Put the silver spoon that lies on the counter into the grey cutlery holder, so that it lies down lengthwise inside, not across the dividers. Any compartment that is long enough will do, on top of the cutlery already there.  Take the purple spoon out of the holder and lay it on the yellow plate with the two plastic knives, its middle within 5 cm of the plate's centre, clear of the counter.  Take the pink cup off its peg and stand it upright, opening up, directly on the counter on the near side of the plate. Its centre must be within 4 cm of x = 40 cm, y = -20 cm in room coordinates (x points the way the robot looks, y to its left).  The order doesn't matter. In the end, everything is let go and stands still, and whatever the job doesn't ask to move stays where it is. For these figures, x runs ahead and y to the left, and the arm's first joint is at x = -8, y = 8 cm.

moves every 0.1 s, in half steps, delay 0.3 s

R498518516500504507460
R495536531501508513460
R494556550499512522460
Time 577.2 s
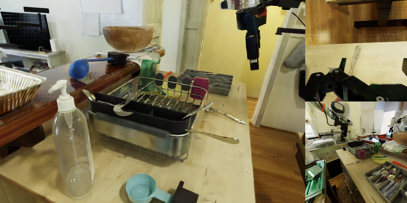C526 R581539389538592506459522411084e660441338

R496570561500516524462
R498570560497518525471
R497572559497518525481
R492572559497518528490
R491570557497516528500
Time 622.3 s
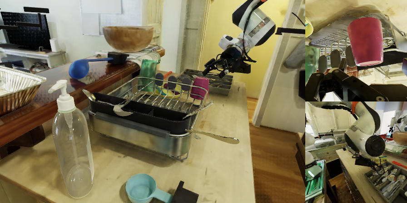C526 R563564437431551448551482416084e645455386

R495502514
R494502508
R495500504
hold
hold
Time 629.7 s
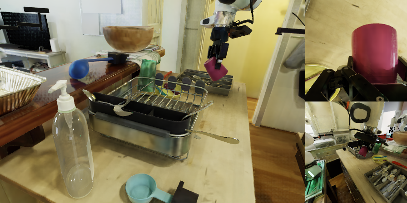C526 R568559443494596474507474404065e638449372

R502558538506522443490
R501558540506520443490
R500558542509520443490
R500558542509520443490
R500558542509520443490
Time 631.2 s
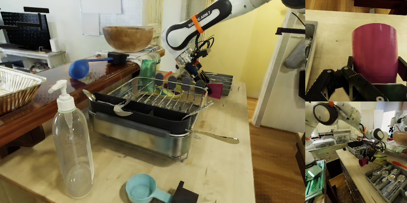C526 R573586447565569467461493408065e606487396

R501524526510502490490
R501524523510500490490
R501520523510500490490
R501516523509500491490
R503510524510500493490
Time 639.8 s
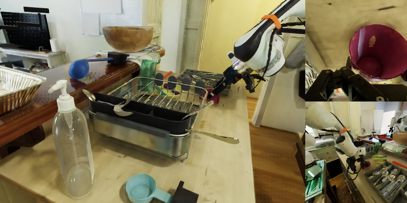C526 R570592452449582525456500410068e663463398

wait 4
R502492501492502487490
R503484500487500473490
R502480497482500463490
R501470498484500467490
R500460497486502468490
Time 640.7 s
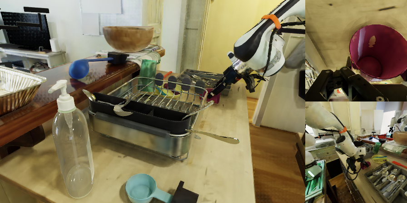C526 R570592452450583524456500410068e660462396

R498460496487502476490
R496468495484500471490
R495478494478500465490
R495490494476500458490
R492498497475500455490
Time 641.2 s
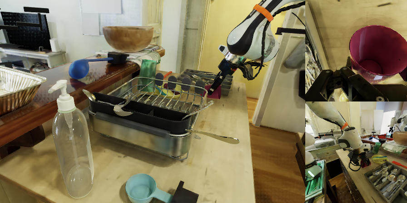C526 R571587452468593518456502410068e640451377

R491506499474498454490
R490514500474498454490
R488522503472498453490
R484528506472496453490
R483534507472496453490
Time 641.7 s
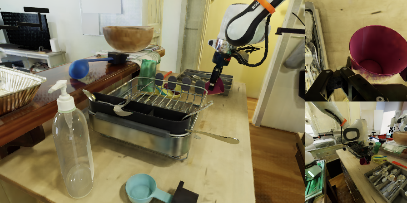C526 R573582451494600506456503410068e636450373

R480534508472496453490
R480536508471496452490
R480534508471496452490
R479534509471498452490
R477536508471498452490
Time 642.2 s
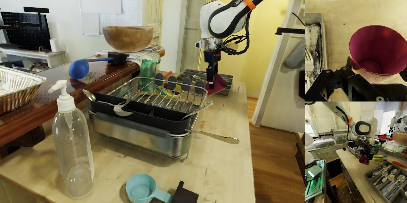C526 R574581450523597492456503410068e629455379

R477536508471496452490
R475538507471496452490
R474546506475496460490
R474552506478498469490
R475554504481498474490
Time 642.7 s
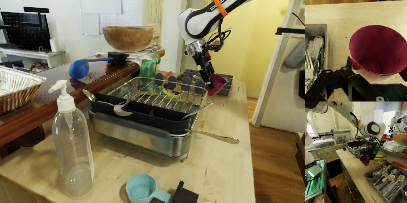C526 R575580450550584479457503410068e617468389

R479552502484498478490
R480550500482498480490
R482544497483498486490
R484540496487496491490
R485534494489496495490
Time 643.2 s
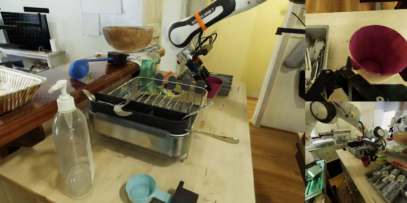C526 R574584452564571473458504410068e607484396

R487528493490496497490
R489524492490496497490
R490524490488496499490
R490526490490496500490
R492522494492496501490
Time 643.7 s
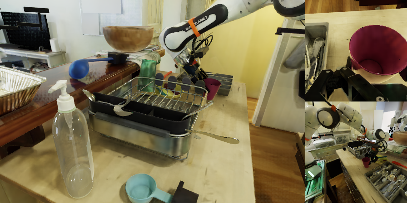C526 R573586452567568471457504410068e604492397

R493514495
R496504499
hold
hold
hold
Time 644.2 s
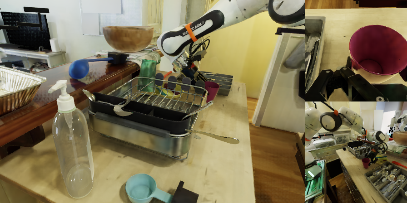C526 R572589451569566470459500409068e602496398

hold
R501500496
R501498496500502500517
R501498496500502500517
R501498496500502500517
R500496497500502500510
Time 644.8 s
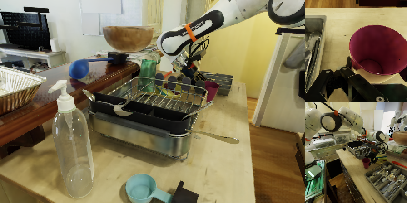C526 R571589452569566470459500409068e602496398

R485482504503502507500
R469468512506502512500
R449436523511500523500
R437410529515500530500
R445386525518500537500
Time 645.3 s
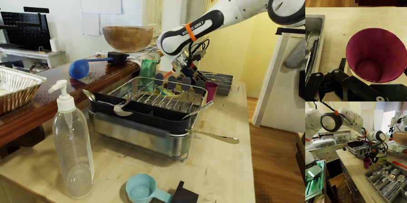C526 R570589452568567469459500409085e602495398

R463372518516500539500
R484384508514500532500
R501404498511498525500
R509446491507496517500
R509482487503496510500
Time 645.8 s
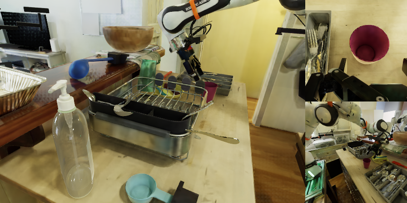C526 R560571457554580475458500409085e606486395

R509504487
R507514490
R506514495
R504508498
R504502498
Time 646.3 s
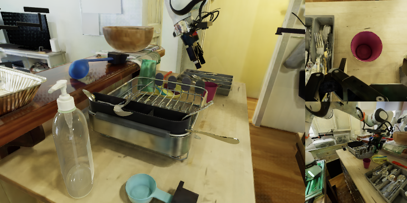C526 R560561457547585478458500409085e611475392

R504496498
R503494500
R500496500
hold
hold
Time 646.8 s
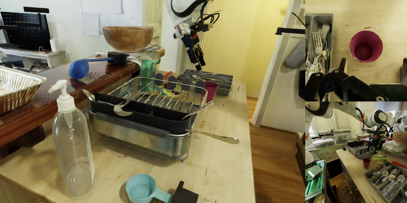C526 R560562456546586478459499409085e612474391

R500504503
R500504503
R500502503
hold
hold
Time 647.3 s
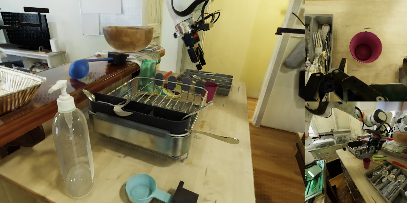C526 R561562456546586479459499409085e613473391

hold
hold
hold
hold
hold
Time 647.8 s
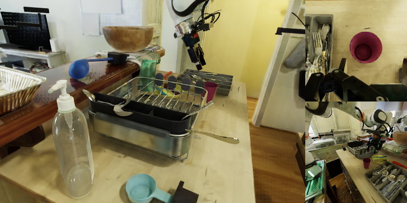C526 R561562456546586479459499409085e613473391

hold
hold
hold
hold
hold
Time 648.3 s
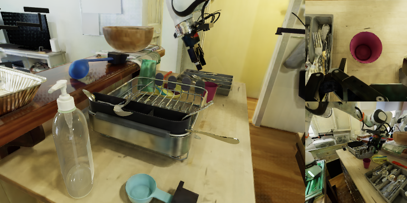C526 R561562456546586479459499409085e613473391

done
